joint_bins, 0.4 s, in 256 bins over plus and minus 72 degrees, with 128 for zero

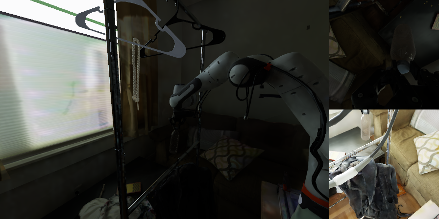R joints -2 35 -19 -91 6 137 20, 711 -252 494, 19 -18 -97, 66 75 -2, 30. Camera 198 589 824, 59 -79 -19, -80 -60 0

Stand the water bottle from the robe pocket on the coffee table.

126 158 128 147 126 138 132 1
